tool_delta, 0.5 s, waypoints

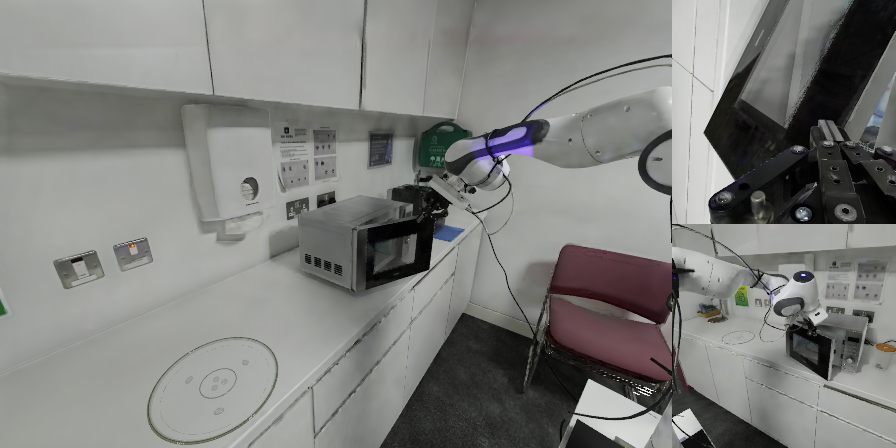R 303 297 931, -46 83 30, -73 -55 40, 0. Camera 548, 0 32 95, 100 0 0

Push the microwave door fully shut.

R449537544494499510501
